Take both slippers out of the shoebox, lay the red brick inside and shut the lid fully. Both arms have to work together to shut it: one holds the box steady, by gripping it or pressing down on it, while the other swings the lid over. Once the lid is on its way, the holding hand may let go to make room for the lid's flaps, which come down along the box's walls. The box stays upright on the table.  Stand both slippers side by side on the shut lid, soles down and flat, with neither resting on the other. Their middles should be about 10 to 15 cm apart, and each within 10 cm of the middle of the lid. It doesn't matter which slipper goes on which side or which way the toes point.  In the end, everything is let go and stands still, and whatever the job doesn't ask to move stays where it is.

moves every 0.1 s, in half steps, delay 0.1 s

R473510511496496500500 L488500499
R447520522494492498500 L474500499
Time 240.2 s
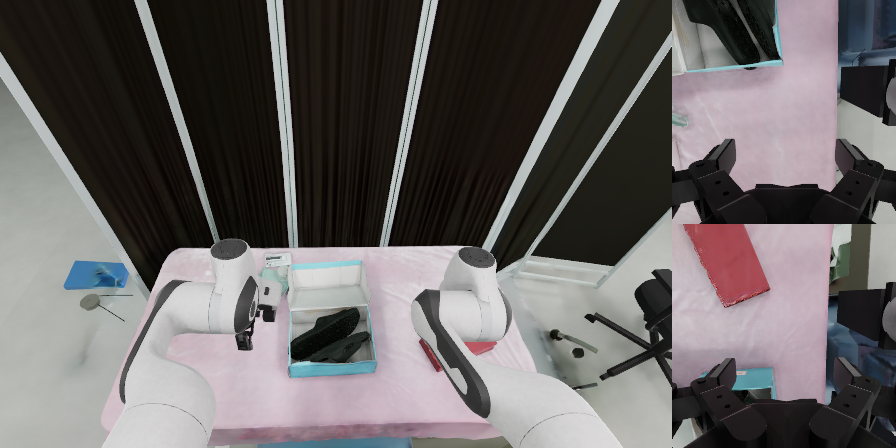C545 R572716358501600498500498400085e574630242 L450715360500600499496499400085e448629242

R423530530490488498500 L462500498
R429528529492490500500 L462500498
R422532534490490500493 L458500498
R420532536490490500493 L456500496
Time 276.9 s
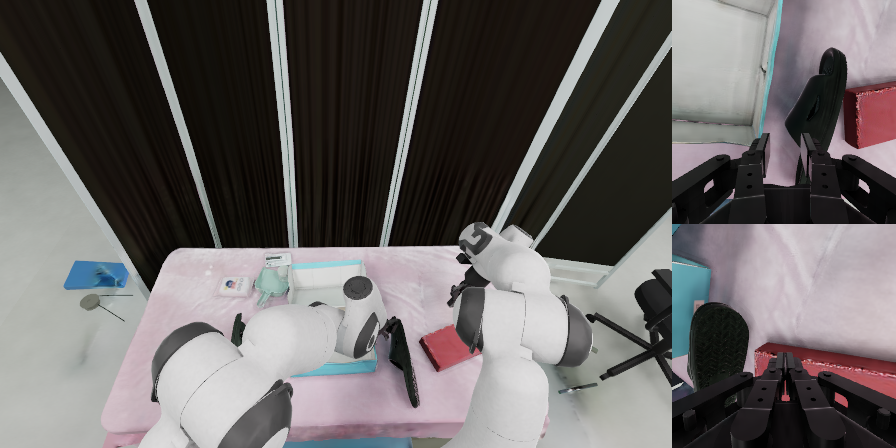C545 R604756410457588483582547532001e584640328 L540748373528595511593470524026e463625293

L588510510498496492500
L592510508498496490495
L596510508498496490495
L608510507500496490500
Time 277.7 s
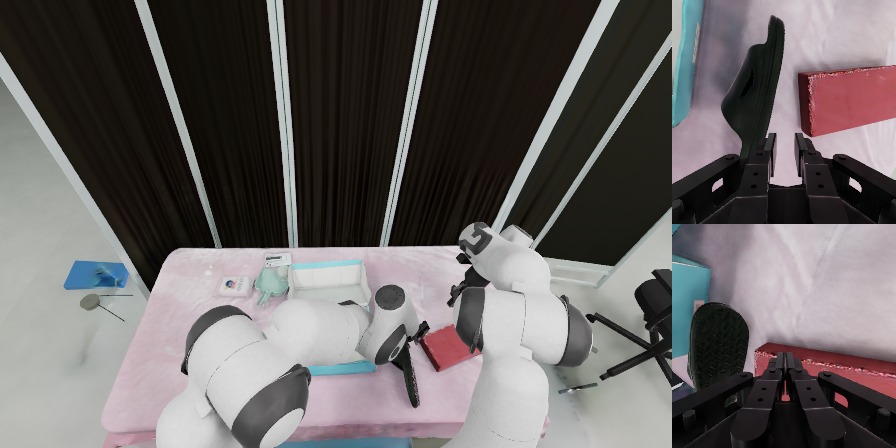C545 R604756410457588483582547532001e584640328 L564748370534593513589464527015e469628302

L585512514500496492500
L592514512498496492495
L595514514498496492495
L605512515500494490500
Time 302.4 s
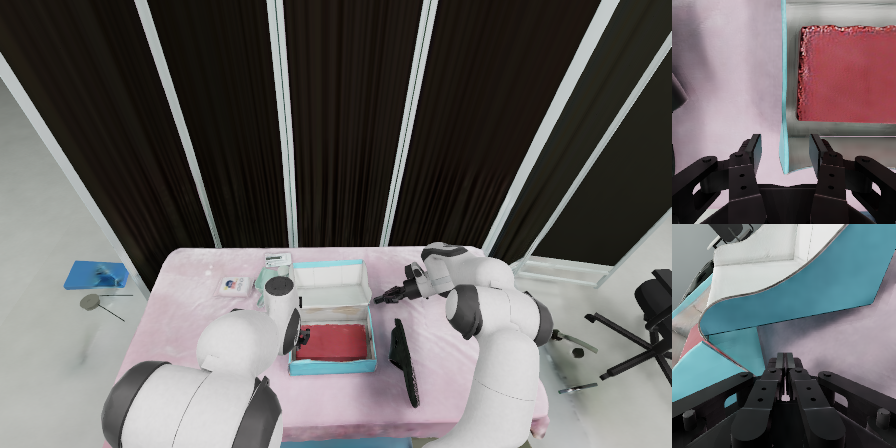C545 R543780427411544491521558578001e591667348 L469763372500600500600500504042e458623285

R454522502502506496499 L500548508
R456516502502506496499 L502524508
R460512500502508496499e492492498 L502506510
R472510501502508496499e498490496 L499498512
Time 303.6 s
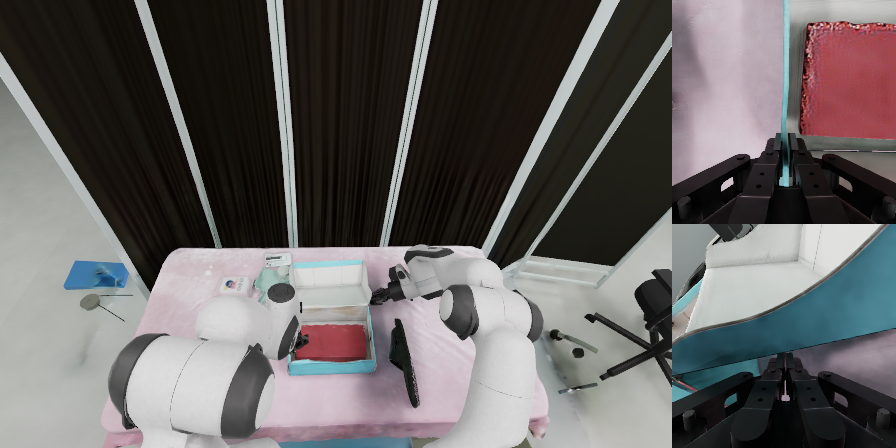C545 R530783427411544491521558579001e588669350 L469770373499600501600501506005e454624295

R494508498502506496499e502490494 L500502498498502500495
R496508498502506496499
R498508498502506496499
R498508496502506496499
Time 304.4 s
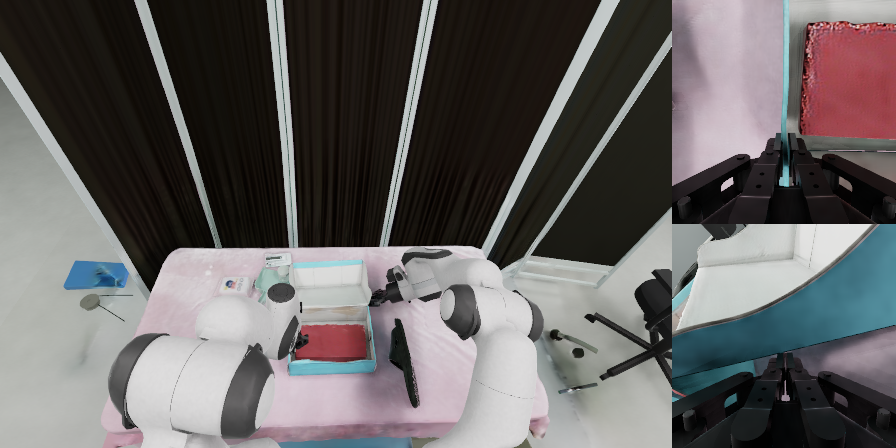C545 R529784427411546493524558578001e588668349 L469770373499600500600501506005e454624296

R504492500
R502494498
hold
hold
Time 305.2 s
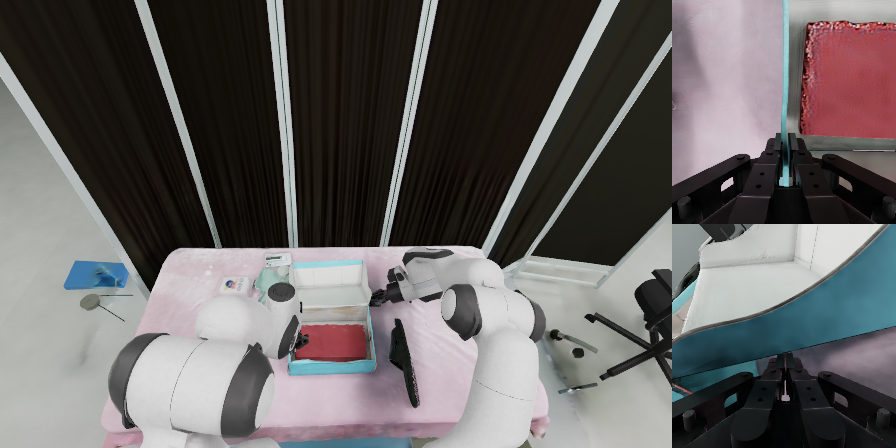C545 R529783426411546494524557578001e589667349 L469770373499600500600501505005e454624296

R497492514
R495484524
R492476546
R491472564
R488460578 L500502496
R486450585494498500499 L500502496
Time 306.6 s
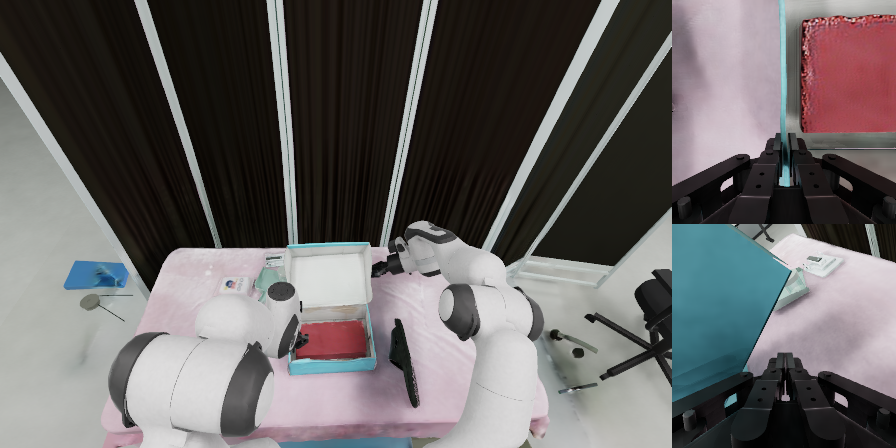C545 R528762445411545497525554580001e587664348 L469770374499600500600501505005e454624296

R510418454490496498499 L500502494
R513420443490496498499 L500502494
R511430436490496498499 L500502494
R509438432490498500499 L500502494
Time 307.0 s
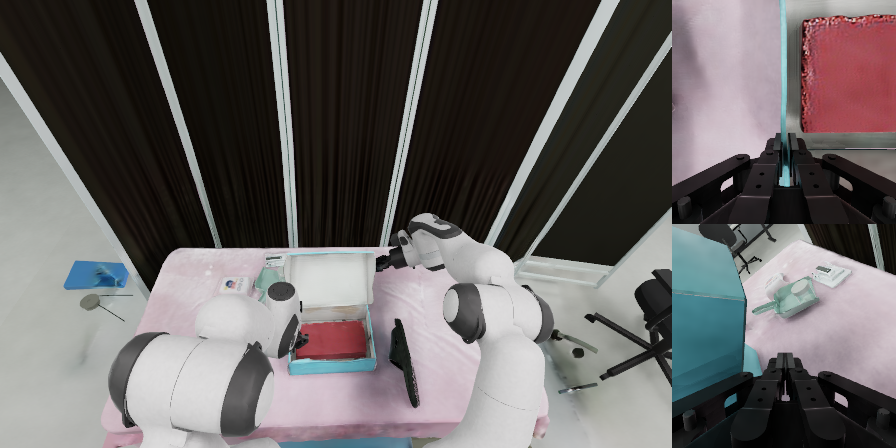C545 R529751442411546497524554581001e586657343 L469770374500600500600501505005e454624296

R507450434490498500499 L500502494500500500537
R503458440490498502499 L500502494500500500537
R501464446490498502499 L500474494502498500535
R500468450492500502499 L500440502504496500526
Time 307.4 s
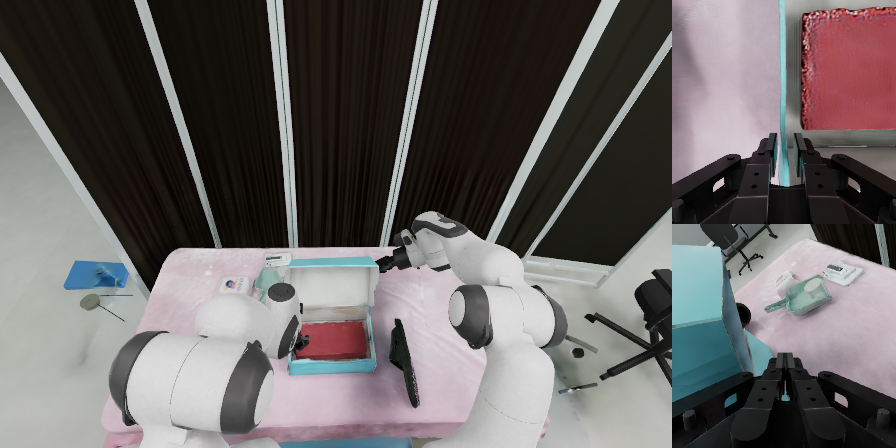C545 R530744435412547496525554580001e586649337 L469771372500600498600500503020e454624296

R500472454492500502499 L500404508506494500517
R502472456494500502499 L500378510508496502509
R502476464494498504499 L499386512508496504500
R502476462494498504499 L482388505510496502500
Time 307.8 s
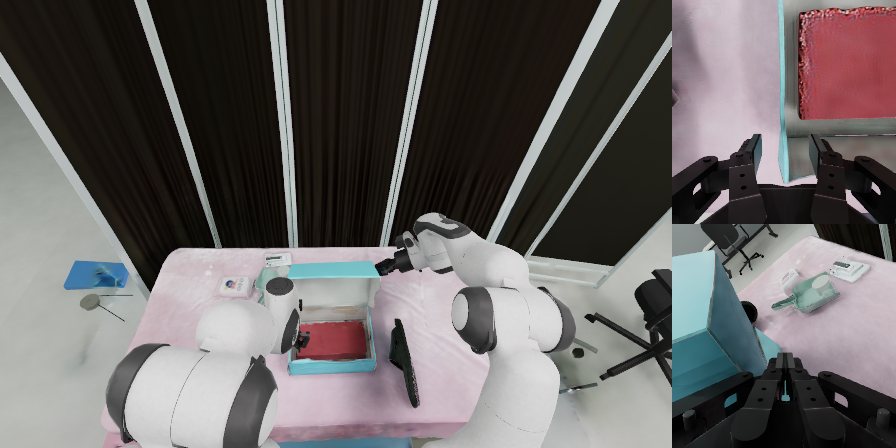C545 R531742430412547495525555579001e585645333 L469764372500600496600500503042e456623289

R500478458496498504499 L466392496508494500500
R500480464 L466414494508494498500
R500480460 L449438488508494498507
R500478458 L437458479508494498507
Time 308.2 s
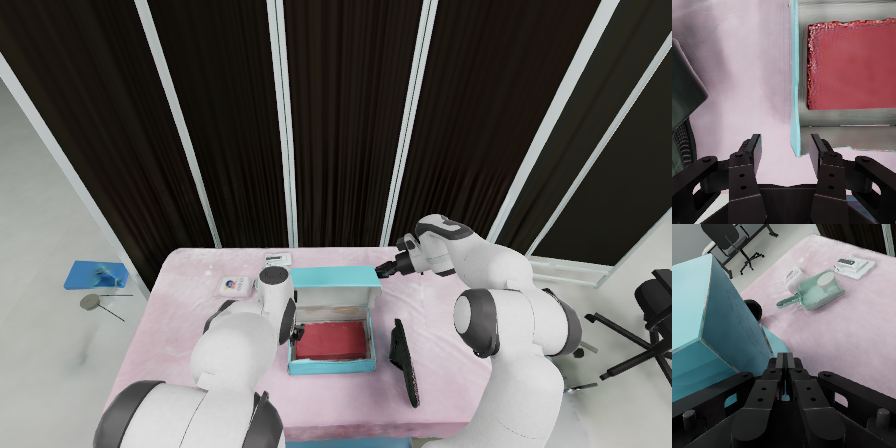C545 R531740426412547495526556579001e585642330 L465753372499600497600501502043e459622278

R500480460 L431474473506494498505
R502480454 L421480468506492498505
R502480454 L419480470506492500505
R502482454 L421478474508494500500
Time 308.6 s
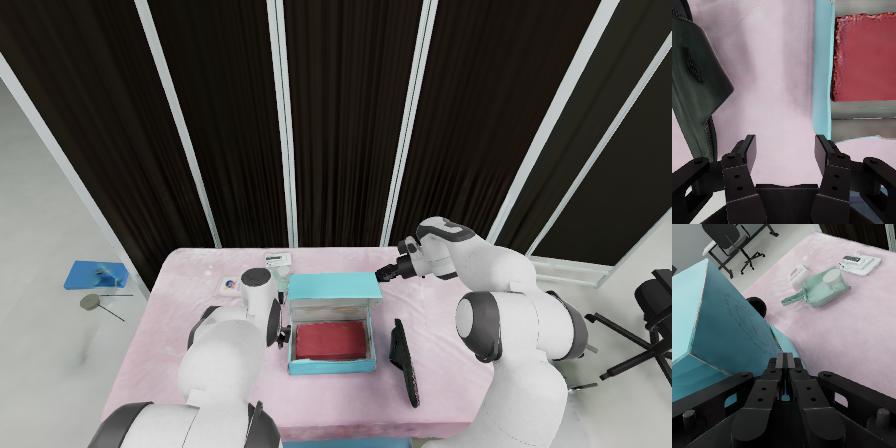C545 R531739421412547495526556579001e584640327 L454752368500600497600501502053e459622273

R500482464 L443476481508494500500
R499484474 L451474486508494502506
R499484484 L457474488508496502506
R498486490 L456474490508496502500
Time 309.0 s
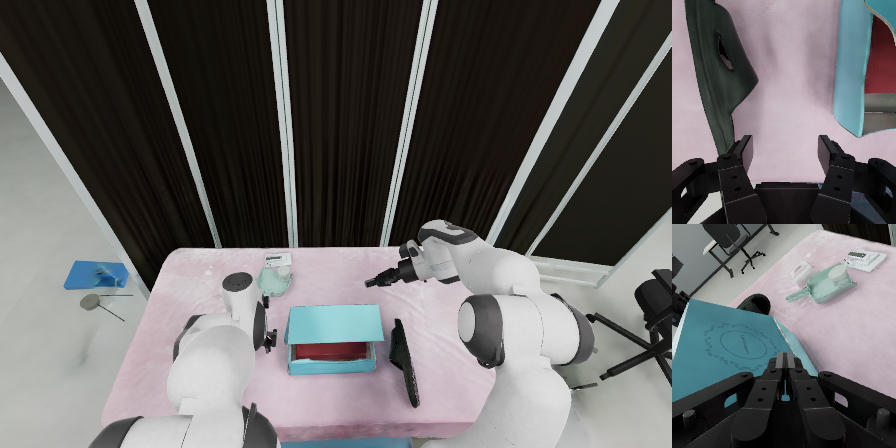C545 R532739417412547495526556579001e584637324 L446752365501600497600500503058e459623271

R498488492 L458476490508496502500
R498488494 L460476490508494502500
R498490494 L466478492508494504500
R498492496 L468476493506496504500
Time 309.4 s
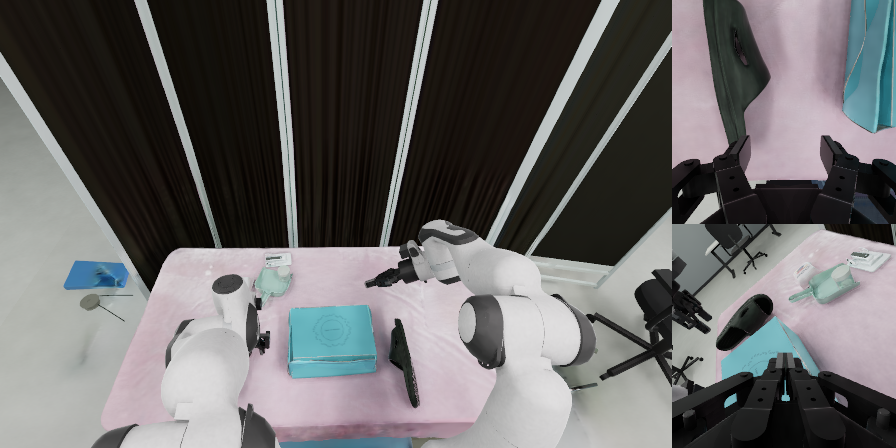C545 R532738416412546494525557579001e584637324 L442752364501600497600499503060e459623270

R498496498 L470476495506496504500
R498498500 L468476495508496504500
L472476495508496504500
L476476495506496504500
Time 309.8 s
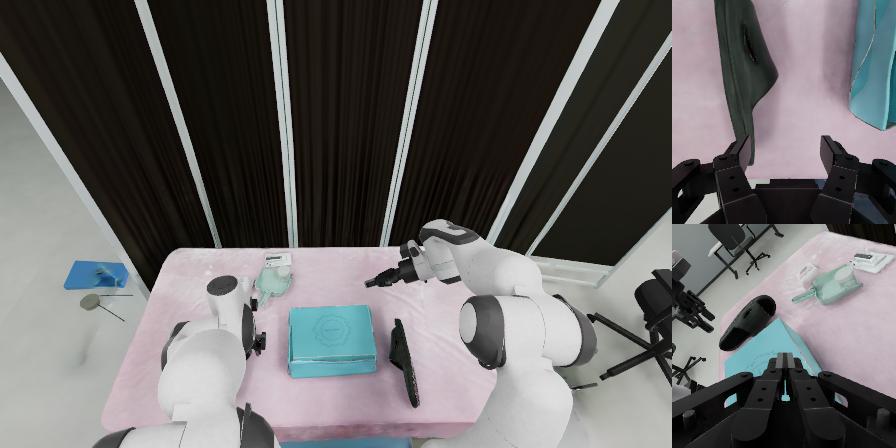C545 R531737416411545494524557579001e584637323 L439752363501600497600499503060e459623269

L482476497506496504500
L486476499506496504500
L488478499506496504500
L488478499506496504500
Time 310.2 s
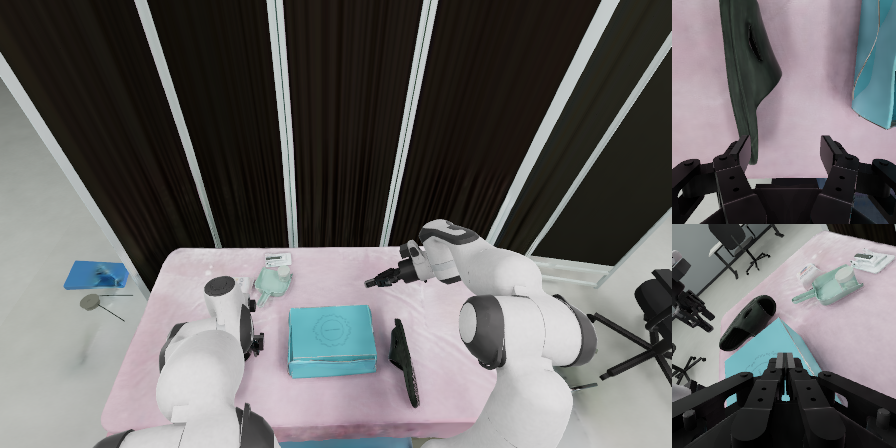C545 R531737416411545494524557579001e584637323 L438752362501600497600499503060e459623269

L488478499506496504500
L492484498504496504500
L496490498
hold
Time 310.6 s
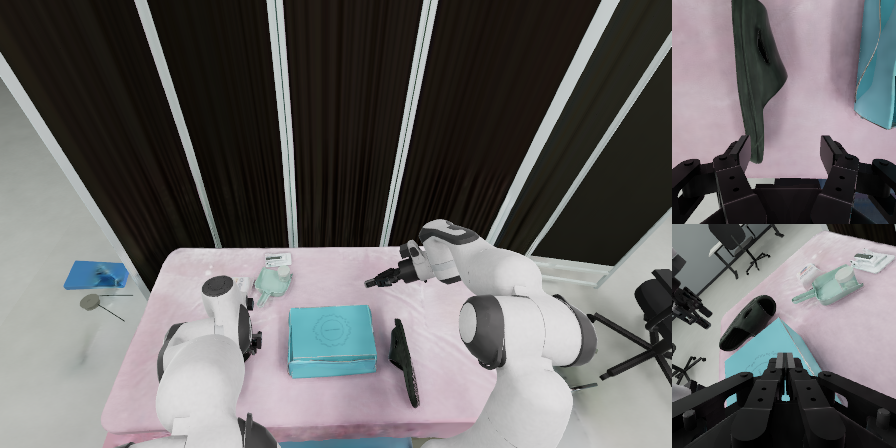C545 R531737416411545494524557579001e584637323 L436749363500600500600500504060e460623266

hold
L502504500
L502504502
L504504504
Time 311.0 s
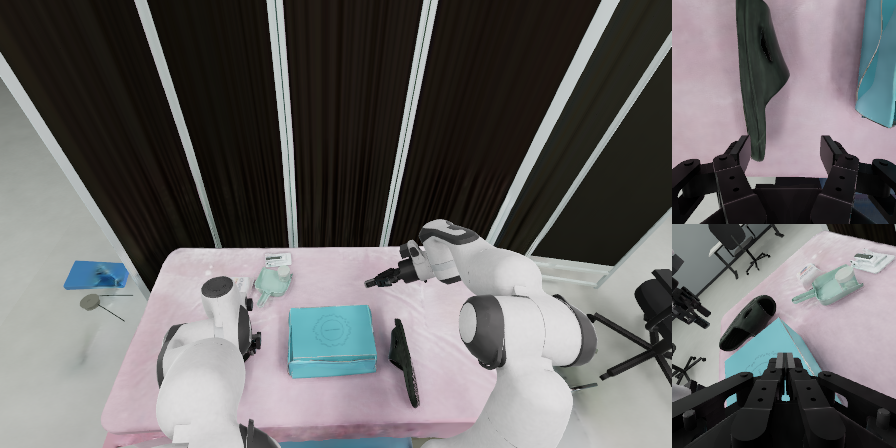C545 R531737416411545494524557579001e584637323 L436749362499600500600501505060e461624264

L504504504
L504504504
L504504504
L502504504
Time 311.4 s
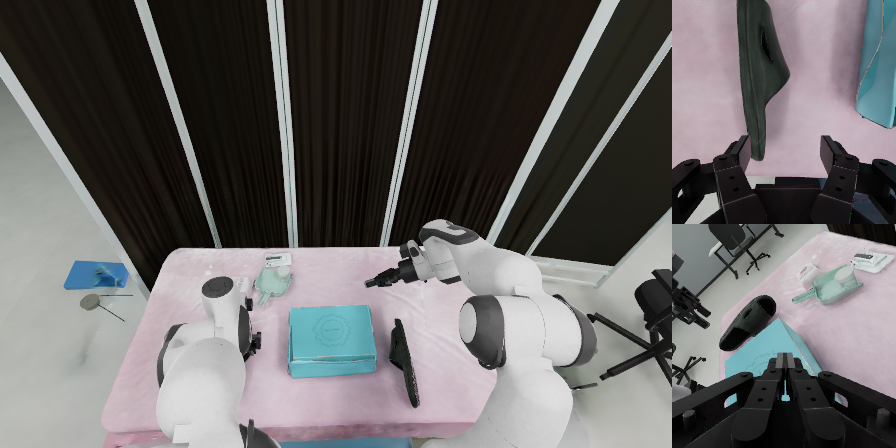C545 R531737416411545494524557579001e584637323 L436749362499600500600501505060e461624264

L502502504
L502502504
L500500506
L500498506
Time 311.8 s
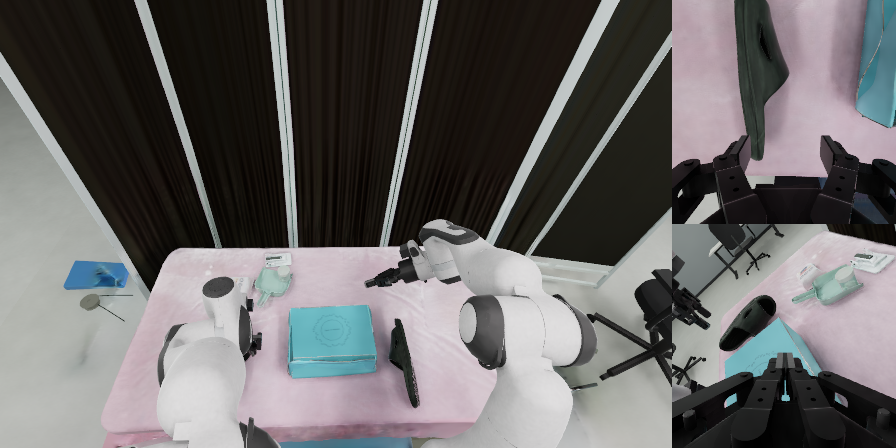C545 R531737416411545494524557579001e584637323 L436750362499600499600501505060e461623265

L500498506
L500498506
L500498504
hold
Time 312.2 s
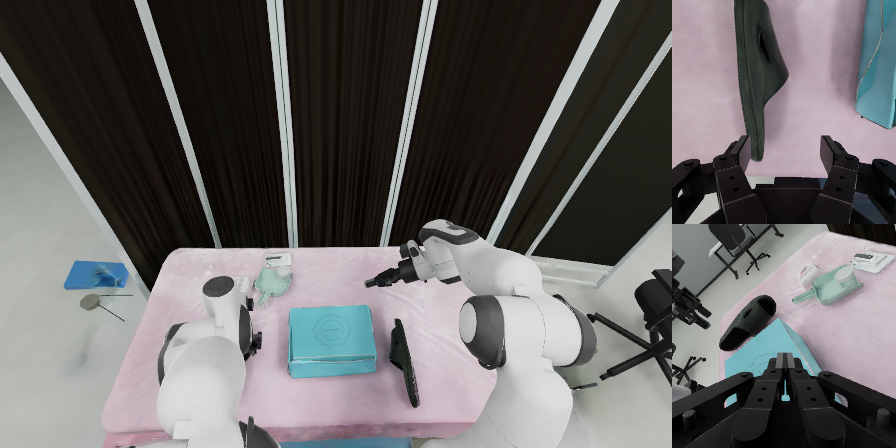C545 R531737416411545494524557579001e584637323 L436749362499600499600501505060e460623265

hold
hold
hold
R509506482497508486514 L498502500502500504500
R516512463495518472500 L498504498502500506500
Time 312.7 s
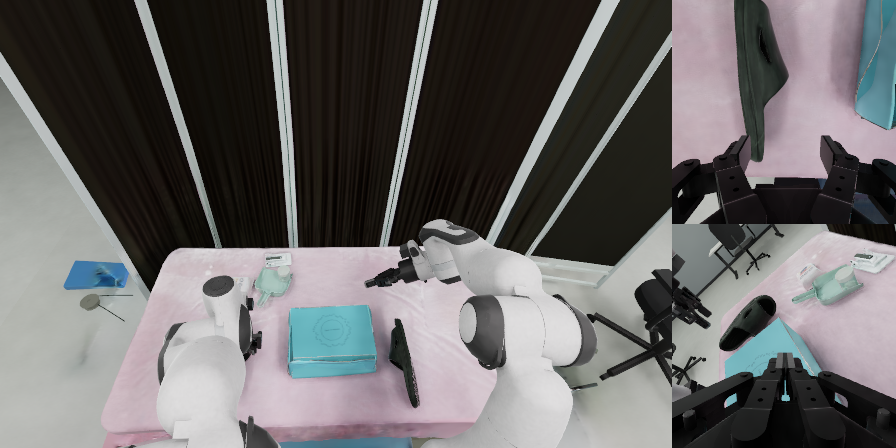C545 R531737416411546494524557579002e584636323 L436749362499600499600501505060e460623265

R523516443494524460507 L496504498502500510500
R522516425492528452500 L496506496499502512500
R522512413492530448500 L492508494499502514500
R524512409493530446504 L492508492501500514500
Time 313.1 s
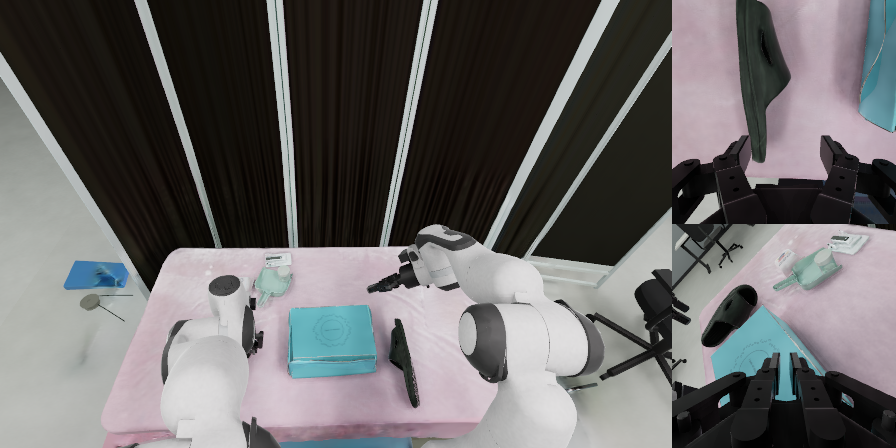C545 R534740412419558502541555573010e580632315 L437749363495600499600505504060e461623266

R528512405493530446510 L490508492501500514500
R530514407493530446508 L490508490501500512500
R532514409492530448509 L488508489501500514500
R532514411492530448505 L488508489501500514500
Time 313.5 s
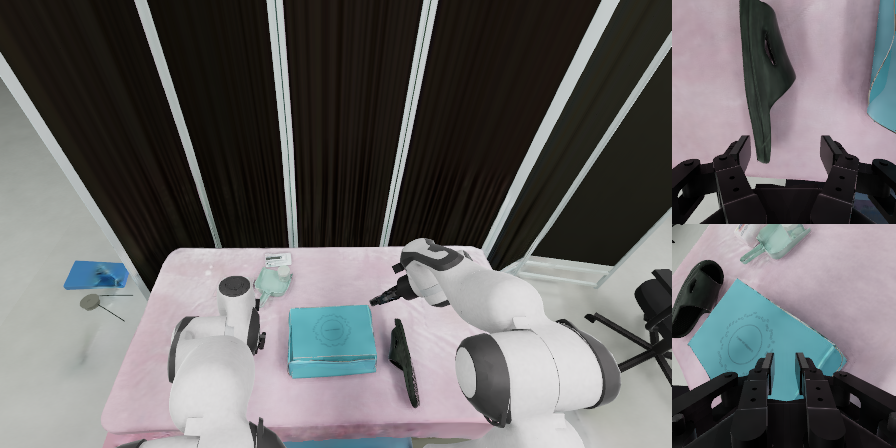C545 R537742402436576510563545563020e573625300 L436750363488599499599512504060e463624266

R532514413492530448510 L488508489501500514500
R532514415494530448506 L489508487501500514500
R532512417494530448510 L489506487501500514500
R532512417496530448505 L487506487501500514500
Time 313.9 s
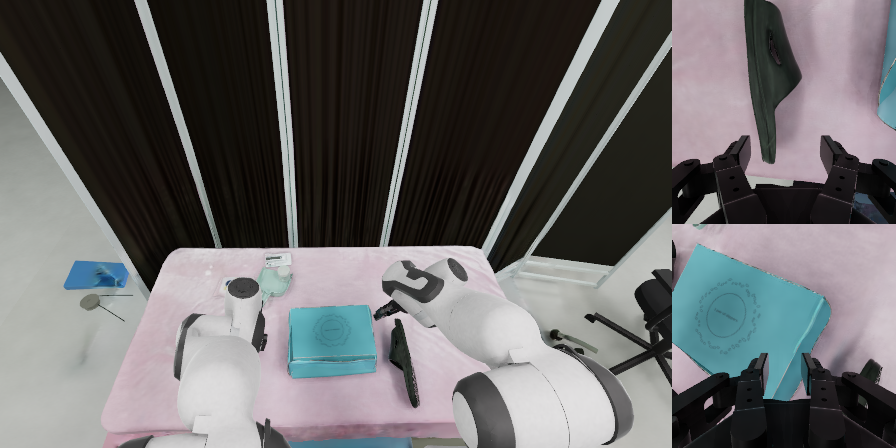C545 R541745391458590513580531551031e568623287 L436751363482598499598518503060e464624266

R534510419496530448508 L487506487501500514500
R538510422498530448500 L487506487501500514500
R541510426498530448510 L487506487501500514500
R545510428498532448506 L487504487501502514500
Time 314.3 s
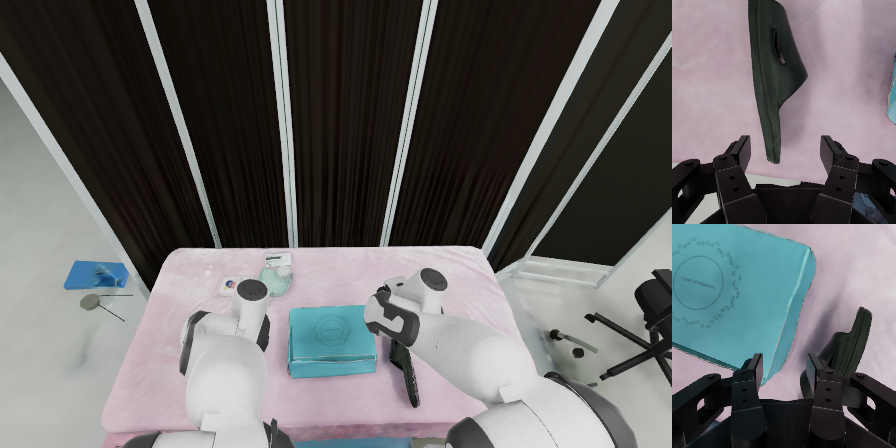C545 R543748380482598512592512538040e562623276 L436751363476597499597524502060e466624267

R547508430500532448510 L487504487501502514500
R547508428498530448505 L485504487501500516500
R539502446500522460500 L485504487501500512500
R538500450500520462505 L487504487502500510500
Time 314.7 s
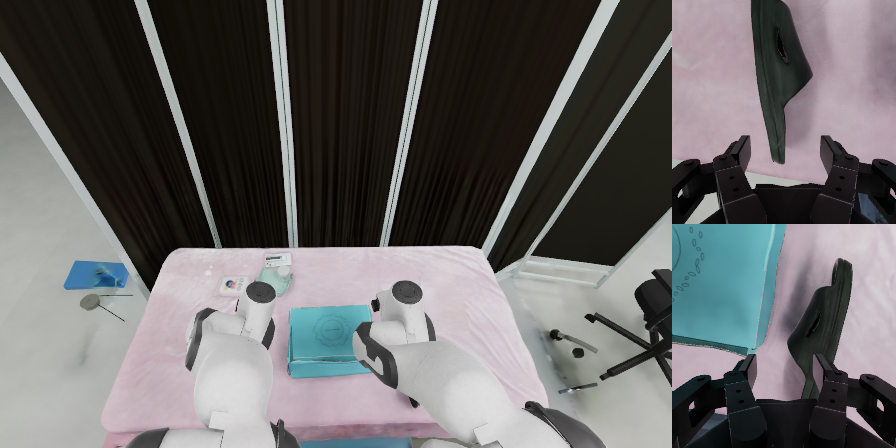C545 R547751370506599510596492525050e555625266 L435752362470595499595530501060e467624268

R538500456500520464505 L485502487502500510500
R536500458500520466500e460522456 L485502487502500510500
R529498469499514472500e472518467 L486502489502500508500
R525498473501512476505 L486502489502498508500
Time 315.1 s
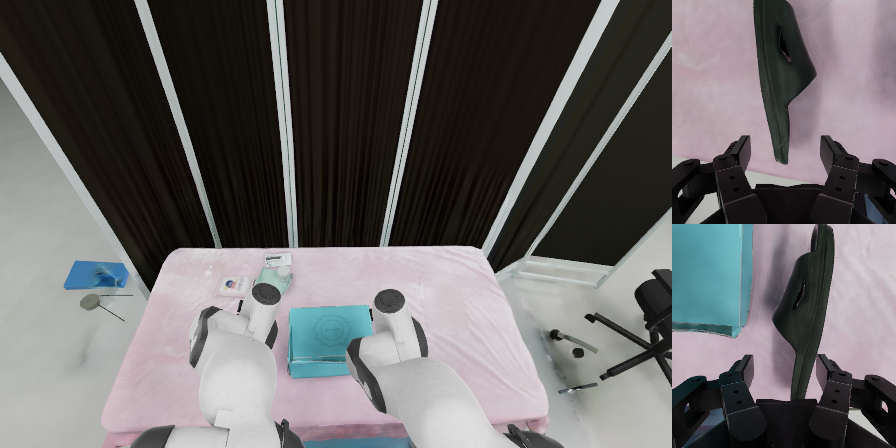C545 R550752363521598507596478517055e549627260 L435752362466594499594534501060e468625268

R523498477501510478505 L487502487502498508500
R523500479501510478500 L487502487502500506500
R523498479499510478500 L486500489502500506500
R523498479499510478500 L488498491502500506500
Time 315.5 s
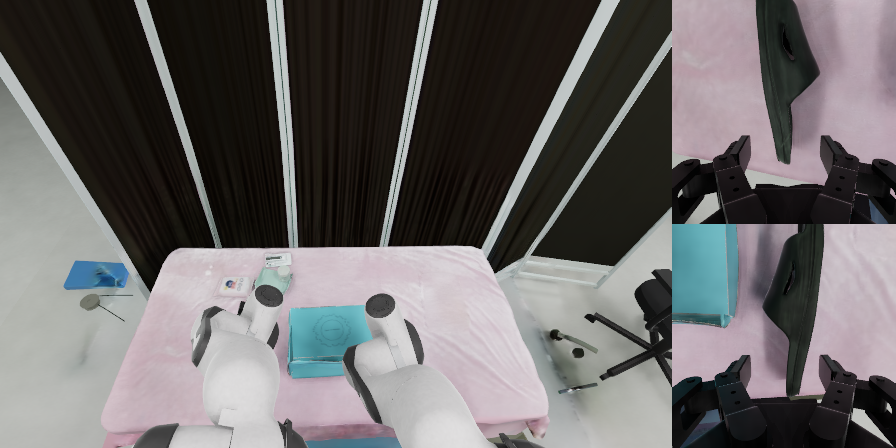C545 R551752360528596505595471512060e547629258 L434753361464593499593536501060e469625268

R521498481501508478500 L492496496502500506500
R519496485501508480500 L496496498
R514494491503504484500
R514492497503504486500
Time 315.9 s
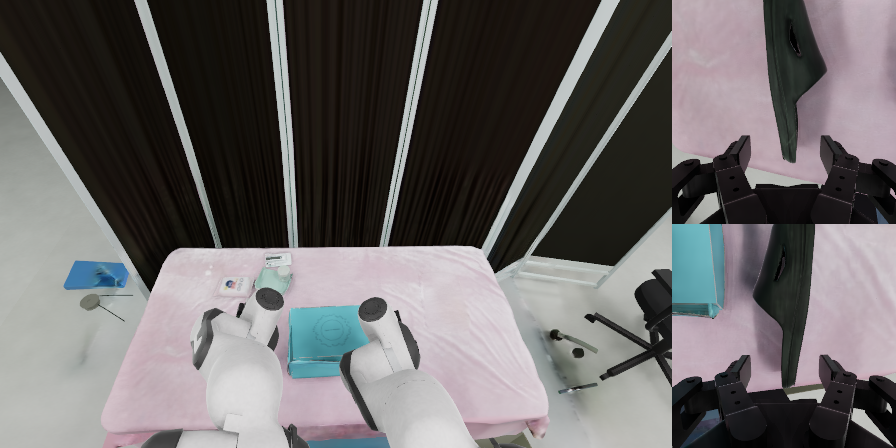C545 R553753357534594503593466509060e545630256 L433752361462592499592538501060e471625267

R512492499502502490500
R512492501502502490500
R510494500502500492500
R510494500502500492500 L502504500
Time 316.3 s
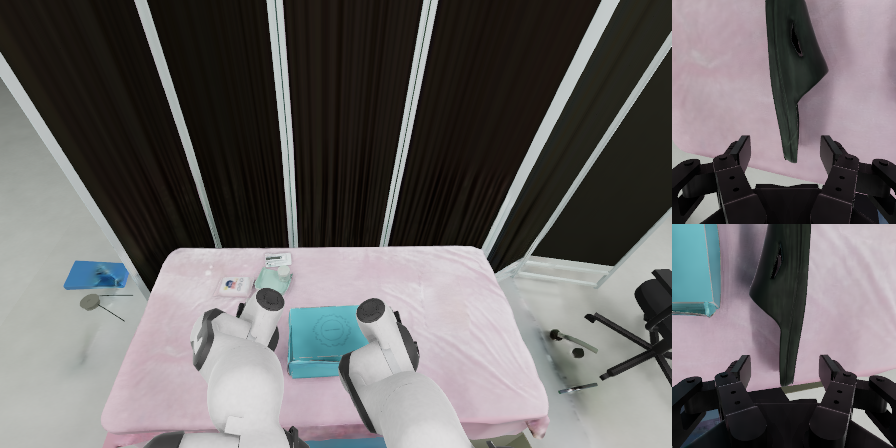C545 R553753357536593503593464508060e544630256 L433752361461592500592539501060e471625266

R508494500500500492500 L502504500
R506496500 L502502502
L502502502
hold
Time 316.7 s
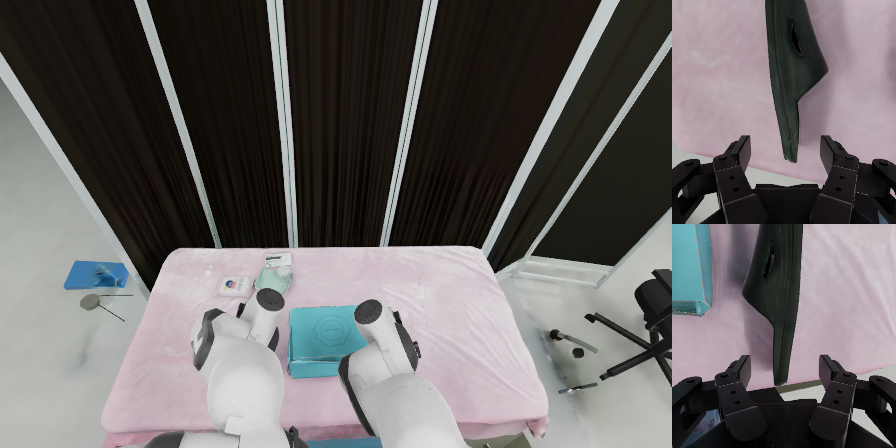C545 R555753357539592503592460508060e543631255 L433752360461592500592539501060e471625266

R496498502
R496498502
R496500502
hold
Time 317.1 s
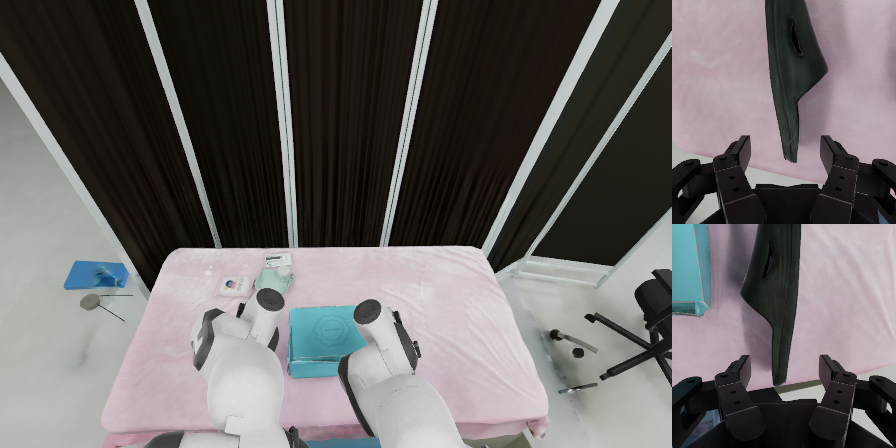C545 R555752357540592503591460508060e543631255 L433752360461592500592539501060e471625266

hold
hold
hold
hold
